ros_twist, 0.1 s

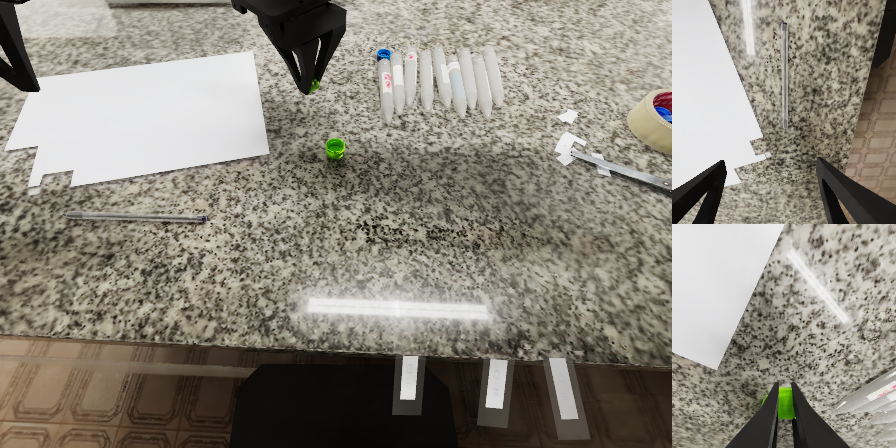R 521 59 52, -1 -1 -100, 68 -73 0, 9. L 388 265 119, 1 0 -100, -100 3 -1, 69. Base. Camera 220 27 258, 50 0 -87, 1 -100 1

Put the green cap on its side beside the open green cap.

right_twist: {linear: {x: -0.096, y: 0.014, z: -0.027}, angular: {x: 0.03, y: -0.04, z: 0.53}}
right_gripper: {position: 0.000}
left_twist: {linear: {x: 0.000, y: 0.000, z: 0.000}, angular: {x: 0.00, y: 0.00, z: 0.00}}
left_gripper: {position: 0.070}
cmd_vel: {linear: {x: 0.000, y: 0.000}, angular: {z: 0.00}}
